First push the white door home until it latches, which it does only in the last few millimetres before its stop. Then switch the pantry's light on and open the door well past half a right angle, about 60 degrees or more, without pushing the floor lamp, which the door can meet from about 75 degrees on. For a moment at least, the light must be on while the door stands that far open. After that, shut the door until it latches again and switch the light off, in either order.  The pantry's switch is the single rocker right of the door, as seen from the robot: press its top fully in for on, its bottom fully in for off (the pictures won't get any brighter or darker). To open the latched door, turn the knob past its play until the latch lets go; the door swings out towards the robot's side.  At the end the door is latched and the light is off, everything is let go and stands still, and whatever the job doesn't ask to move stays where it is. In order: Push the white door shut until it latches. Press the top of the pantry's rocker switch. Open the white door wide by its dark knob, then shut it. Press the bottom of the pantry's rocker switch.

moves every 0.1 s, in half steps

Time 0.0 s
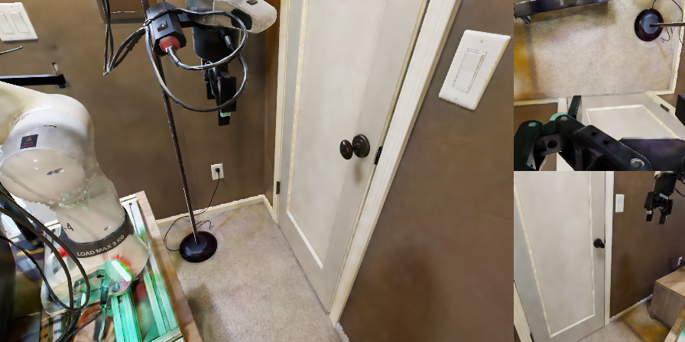C537 R481555374489598517465480592089e375487323

R518496506500500498460
R534492513501500494460
R558488522500502490460
R576482531499502488460
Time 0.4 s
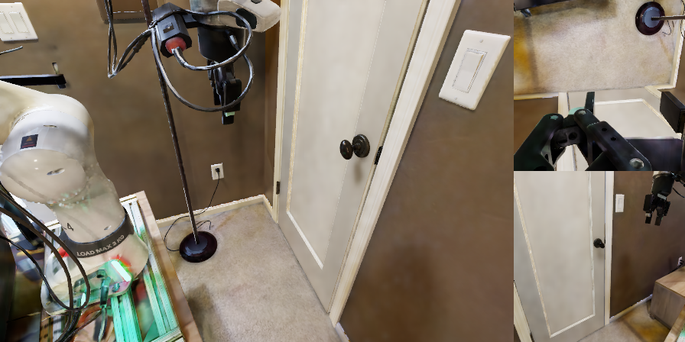C537 R485555376493598518465481592061e377486324

R590476536499502488460
R596474539497502488460
R599474540497502488460
R599474542497502486465
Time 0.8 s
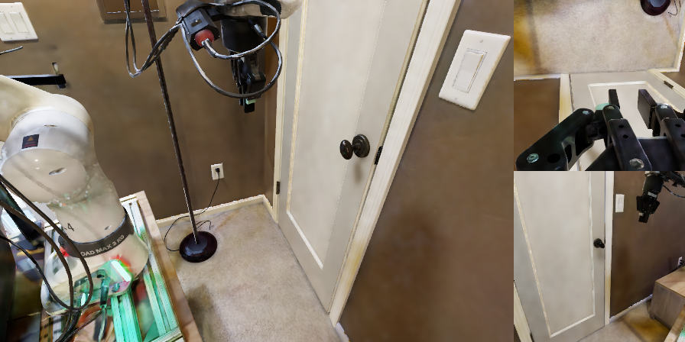C537 R497553380500598518464483592021e384481327

R599474542499504486474
R599476540499504486484
R597476541499504486494
R597476541499506484500
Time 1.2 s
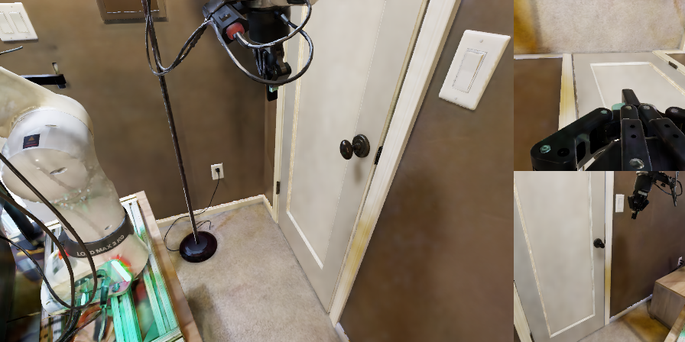C537 R510550386509598519464486592000e392477331

R599476540499506484500
R599476540499506484500
R599476540496506482500
R601476540496506482500
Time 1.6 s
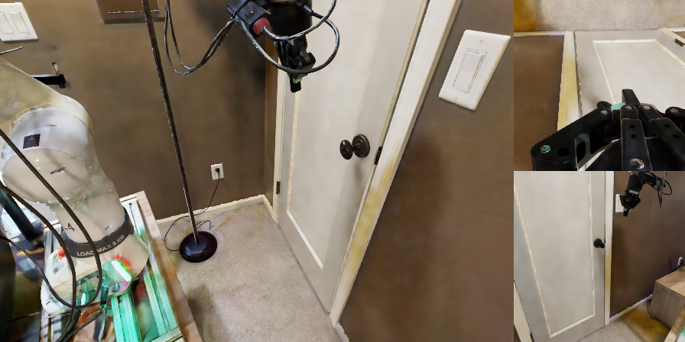C537 R523548391518597519464488593000e400475335

R600478538496506482500
R602480537496506480500
R602480535498506480500
R602480535497506478500
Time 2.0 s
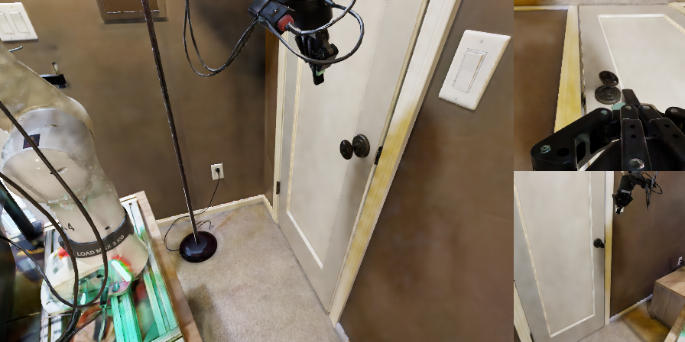C537 R536545396528594519465491593000e408473339

R602480535497506478500
R602480535497506476500
R602482537497506476500
R604484537497506474500
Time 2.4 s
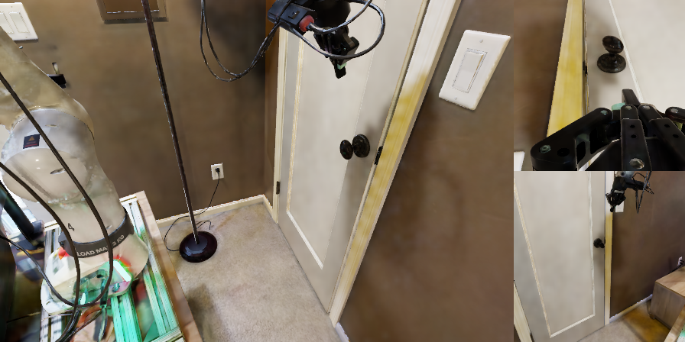C537 R549543402539590519466495594000e415472343

R577488524498506482500
R574490521499506484500
R569488518499506486500
R569486516499506484500
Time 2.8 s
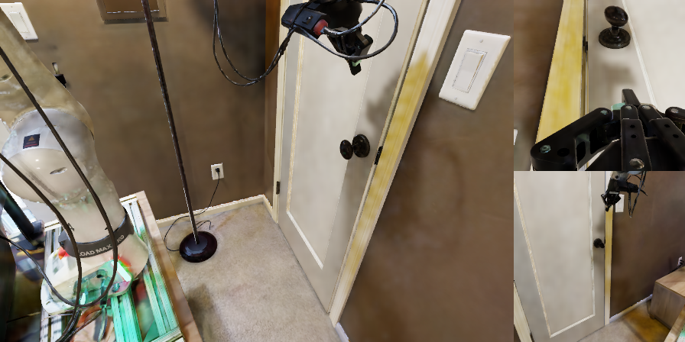C537 R558543405547587518467498594000e421472347

R554488511497504488500
R549490510496504493500
R545490509497504497500
R542490507
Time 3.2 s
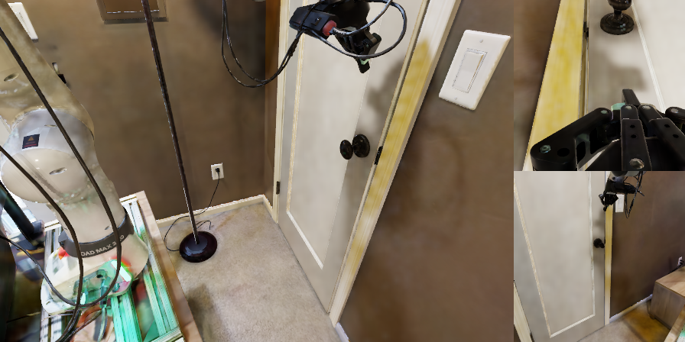C537 R563542407549585518467499594000e424472349

R541492508
R538492506
R536492507
R536492505
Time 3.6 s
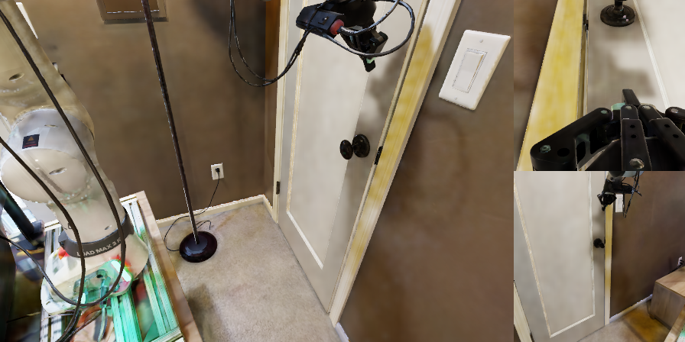C537 R567542409550585518467499595000e428473350

R534494505
R527494502
R520494500
R516494499
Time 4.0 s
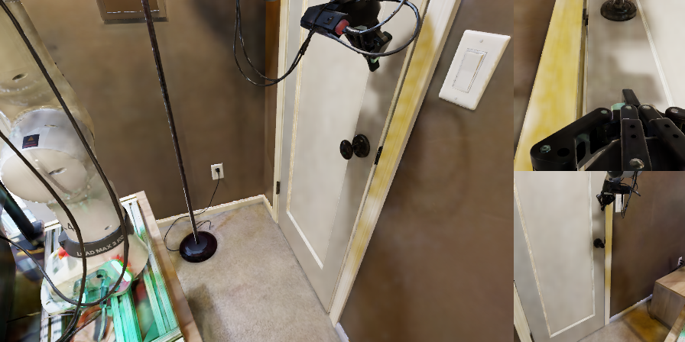C537 R569542409550585518468499595000e430473351

R512492497
R512492497
R512494497
R509496496
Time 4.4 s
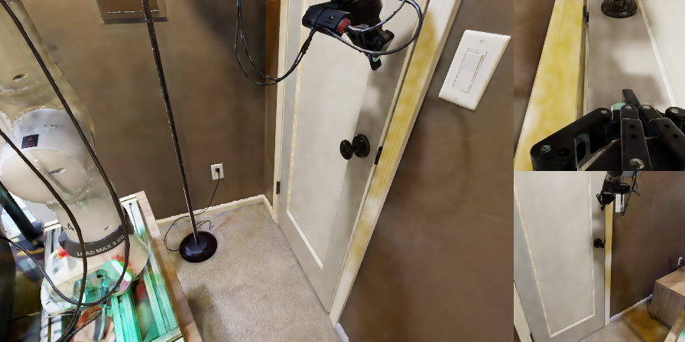C537 R570541409550585517468500595000e430473351

R505498497
hold
hold
hold
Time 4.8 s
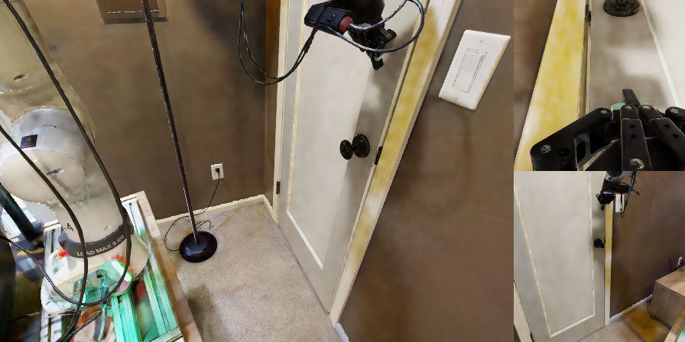C537 R571541409550585516469500595000e431473352

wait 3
R504500501
R509500504
R513500505
R518502506
R522502508
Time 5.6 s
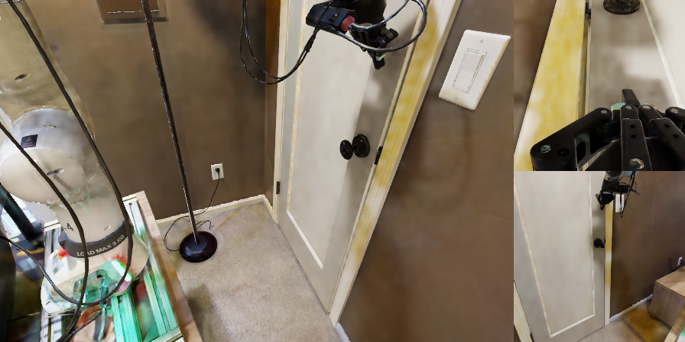C537 R572541410550585516469500595000e432474352

R520502506
R520500508
R520500508
R518500506
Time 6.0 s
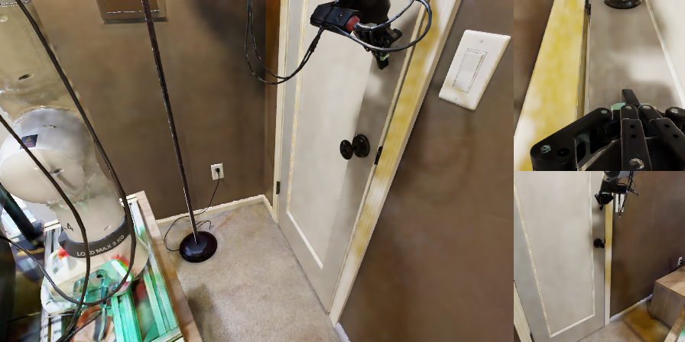C537 R575541410550585516469500595000e434474353

R518500508
R520500508
R518500506
R520500508
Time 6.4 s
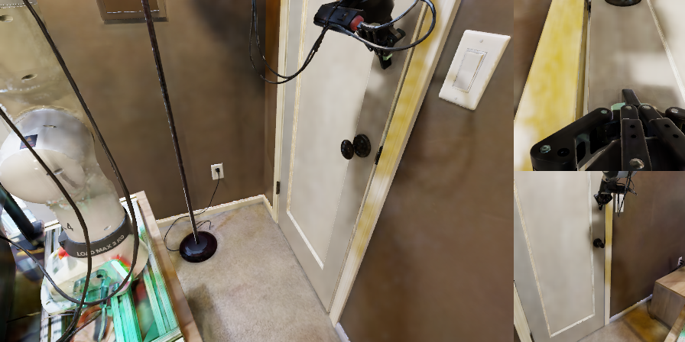C537 R577541411550585516469501595000e436475354

R522500509
R520500508
R522500508
R522500509
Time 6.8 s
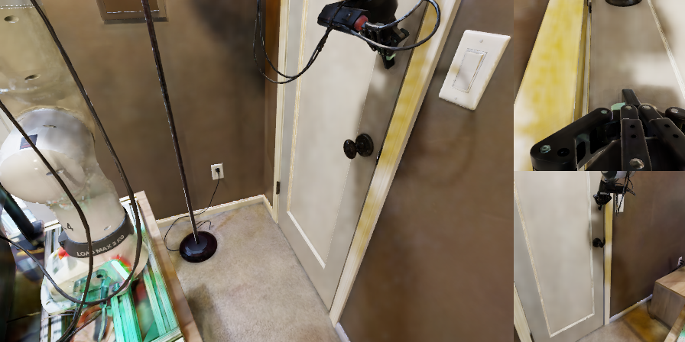C537 R578541412550585515469501595000e438475355

R521498510
R527498511
R532498514
R534498515
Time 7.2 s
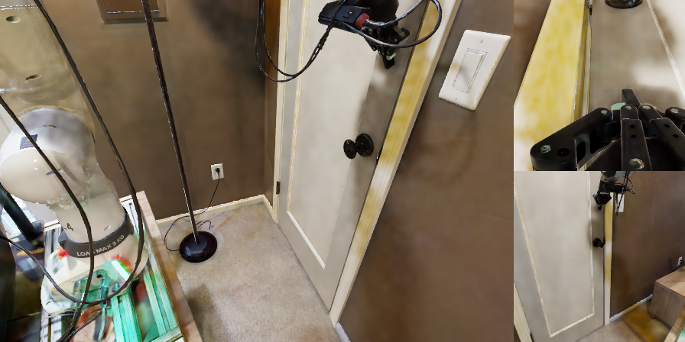C537 R578541412549586515469501595000e439475355

R540498516503498495500
R500500500500500500500
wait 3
R486498491
R473496479500502498500
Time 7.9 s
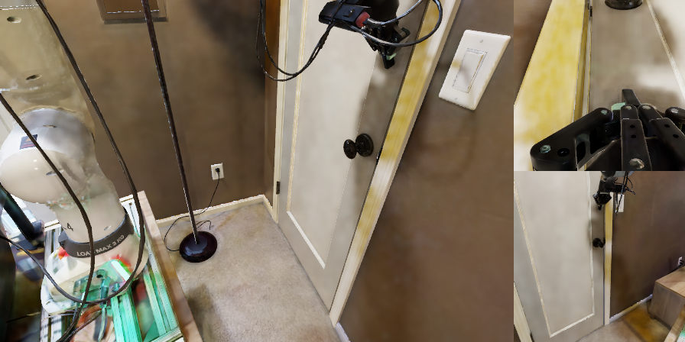C537 R578541412548587514470501595000e438475355

R464490457502504498500
R455484434502506498500
R457478415501506496500
R464474408501506496500
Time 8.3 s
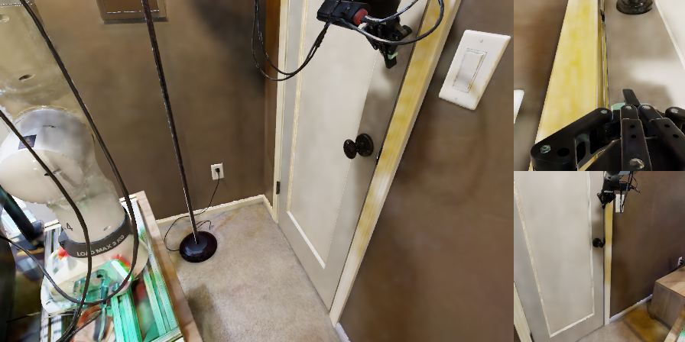C537 R576539404549586512473501596000e434474353

R476474407
R485476409501500496500
R495480411501500496500
R500482414
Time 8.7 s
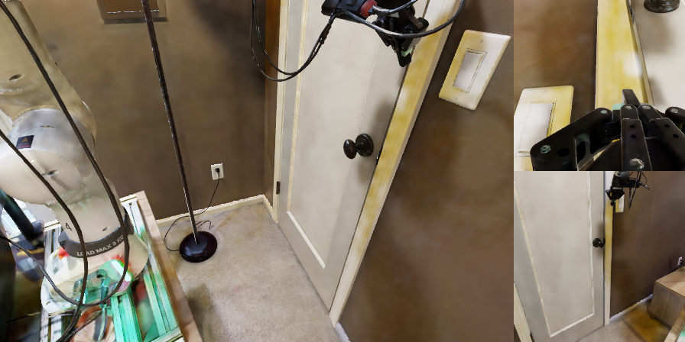C537 R577535390552585510477503597000e430473349

R508482421
R512482424504498499500
R506486452506496499500
R512486459506496499500
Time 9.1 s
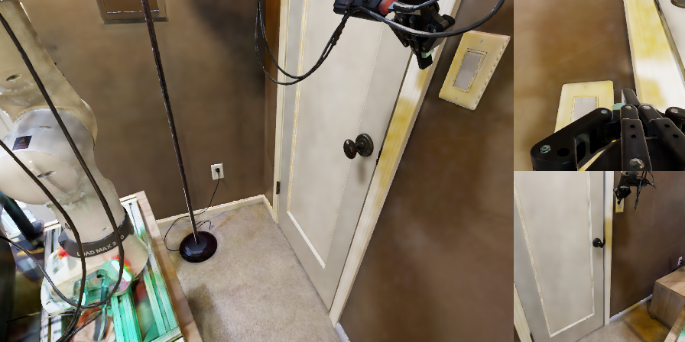C537 R579533378553585508479503598000e430473348

R515486466506496499500
R519484465
R515488474
R518492480
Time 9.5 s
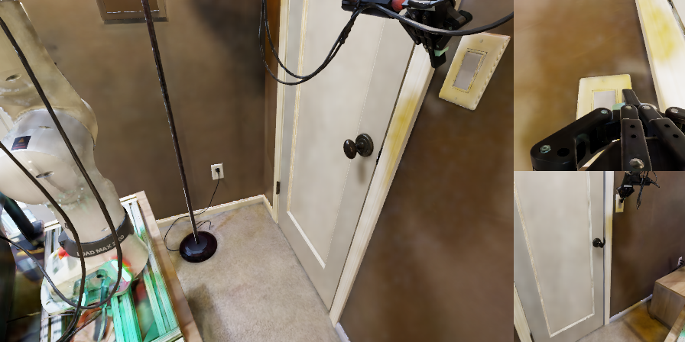C537 R581530373554584509480503598000e430473347

R519498486504496501500
R520498488
R520500488
R520498488502496502500
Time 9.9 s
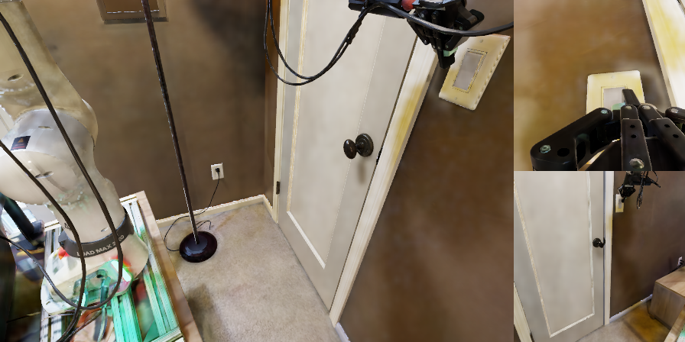C537 R584530370554584508480503598000e431473347

R518498488
R518498488504496499500
R516498490
R511498496
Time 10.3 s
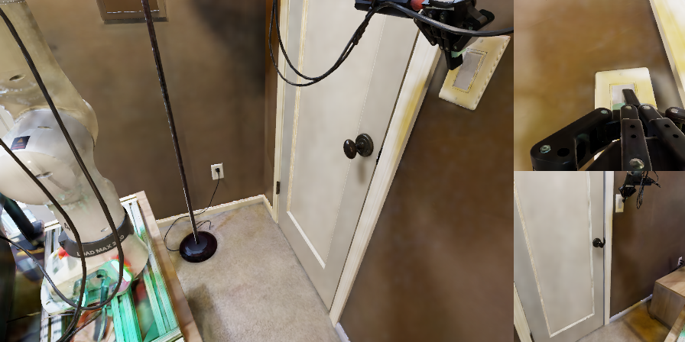C537 R585530368554584508481503598000e433474347

R510498498
R507498503
R507500503
R507500503
R507500503
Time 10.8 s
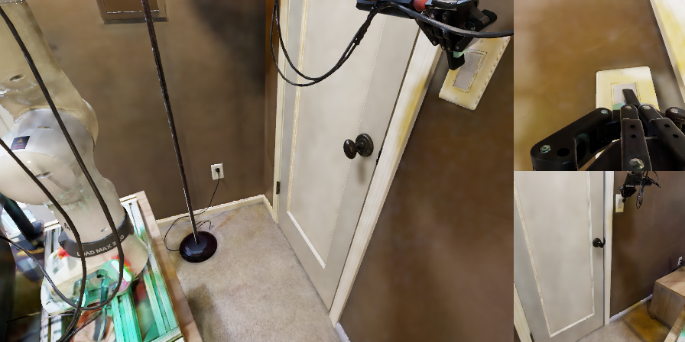C537 R586530368554584509480502598000e433474347

R507498503
R504498501
R503498503
hold
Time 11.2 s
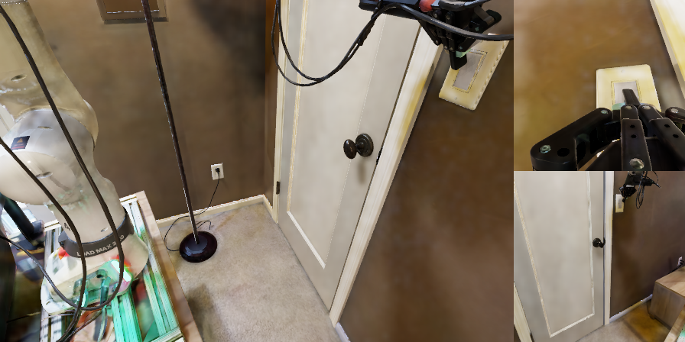C537 R586530367554584511479501598000e434474347

hold
hold
hold
hold
hold
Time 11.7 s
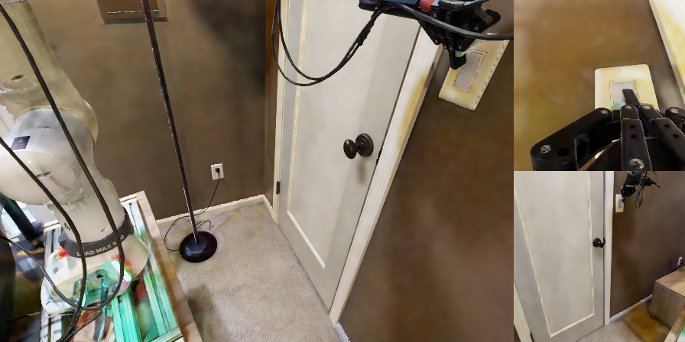C537 R586530368554584511479501598000e434474348

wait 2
R505500503502500498500
R508498509503500495500
R510498510503500495500
R512502510
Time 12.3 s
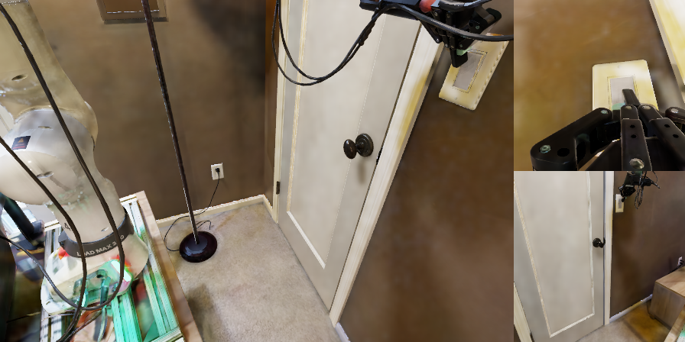C537 R587529369555583512479500598000e434474348

R516502507
R518502506
R520500506
R522500508
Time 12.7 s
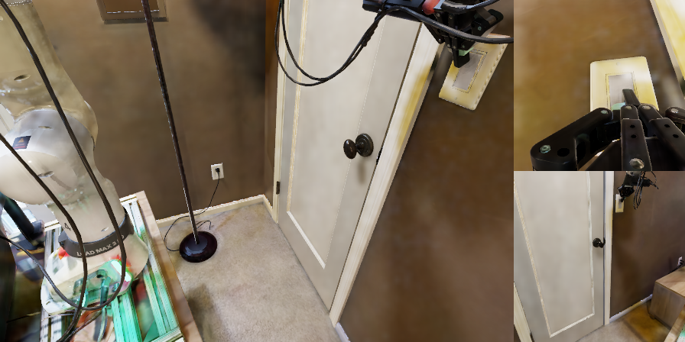C537 R589530370555582512479500598000e436474348

R522500508
R522500508
R522500508
R524500507
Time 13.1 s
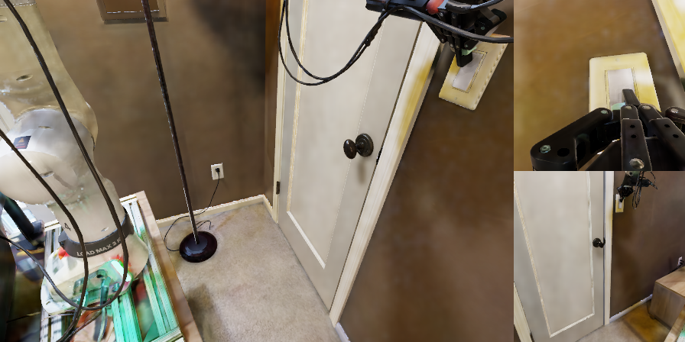C537 R590529370555582512479500598000e437474349

R531500510
R500500500
hold
hold
hold
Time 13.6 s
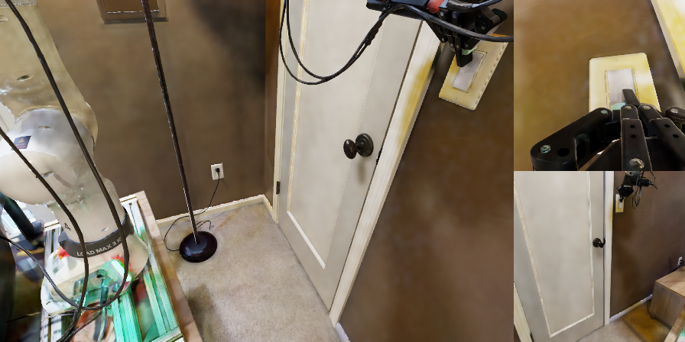C537 R590529370555583512479500598000e437475349

R481502496496500501540
R463504491492500500540
R436514499480498500540
R411524507470498502540
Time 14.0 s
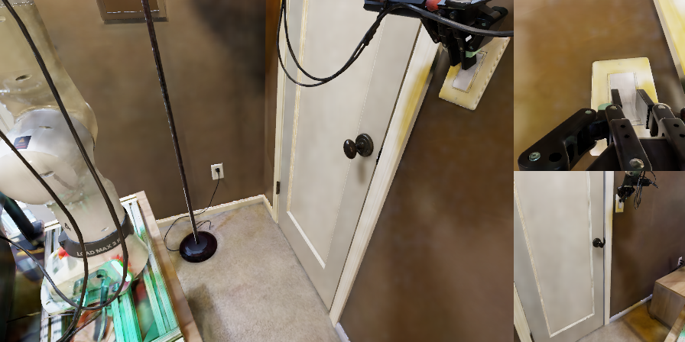C537 R588530370554583508478505597027e435474348

R398534522464500502540
R393540535464500502540
R397548543466502503540
R403552545466502503539
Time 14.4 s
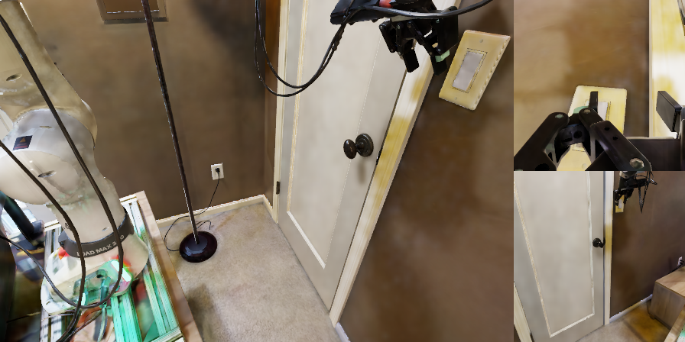C537 R577536376554584495476521595065e429473348

R414556545468502503529
R424556545467502501520
R432558545469504500510
R438558546469504498500
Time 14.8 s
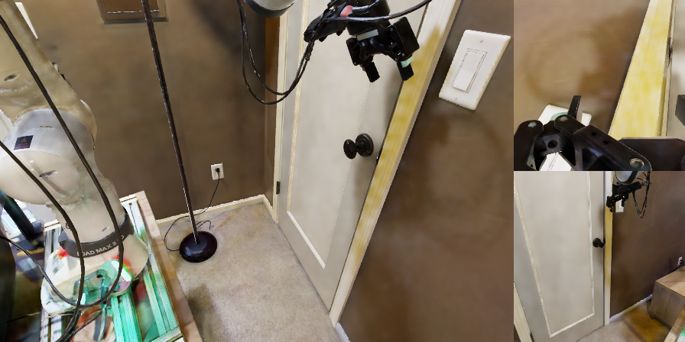C537 R568544386552584483475534590089e427473350

R445558547469504498500
R453560549469502498500
R461564549469502498500
R468566550469502498500
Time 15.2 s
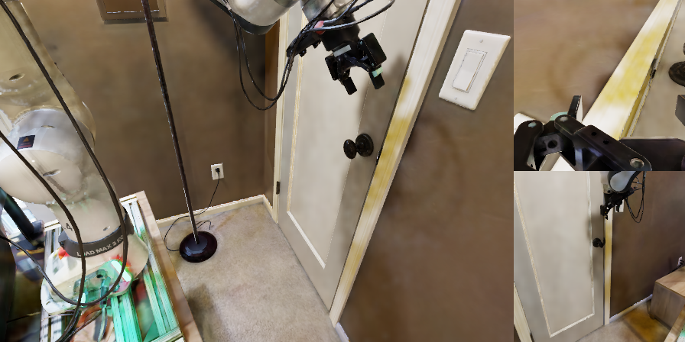C537 R562554395552581472473546585089e429473353

R476568550469504498500
R482568551471504496500
R491566551471502496500
R498566549471502496500
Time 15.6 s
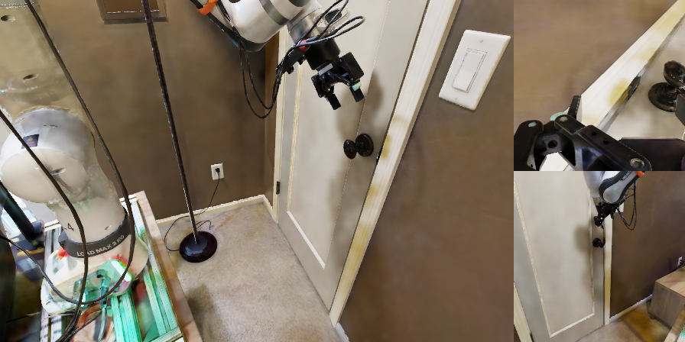C537 R557565403550577462472556578089e436475359

R504568548471502496500
R510570547470502494500
R517574543478502494500
R523576540486502493500
